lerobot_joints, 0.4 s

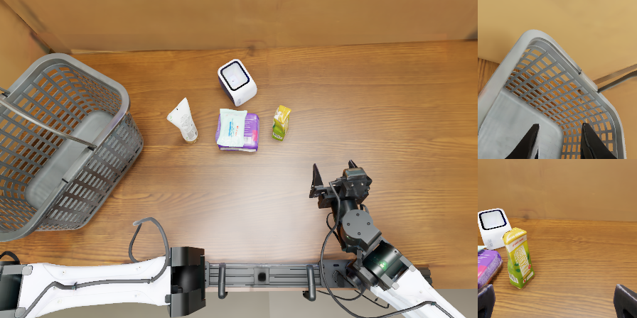R joints 40 25 11 -2 35 10, 247 -169 197, 98 9 -17, 9 -100 0, 85. L joints 93 61 79 -48 40 -31, 98 538 390, 61 69 -39, 67 -20 71, 26. Camera 28 35 899, 33 3 -94, -1 -100 -4
{"right_j1.pos": 40.5, "right_j2.pos": 24.5, "right_j3.pos": 11.1, "right_j4.pos": -2.3, "right_j5.pos": 34.5, "right_j6.pos": 9.9, "right_grip.pos": 84, "left_j1.pos": 93.2, "left_j2.pos": 61.0, "left_j3.pos": 78.6, "left_j4.pos": -48.0, "left_j5.pos": 39.8, "left_j6.pos": -31.0, "left_grip.pos": 26}

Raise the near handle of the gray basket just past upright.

{"right_j1.pos": 40.5, "right_j2.pos": 24.5, "right_j3.pos": 11.1, "right_j4.pos": -2.3, "right_j5.pos": 34.5, "right_j6.pos": 9.9, "right_grip.pos": 85, "left_j1.pos": 107.1, "left_j2.pos": 66.8, "left_j3.pos": 70.4, "left_j4.pos": -45.3, "left_j5.pos": 62.7, "left_j6.pos": -38.1, "left_grip.pos": 25}
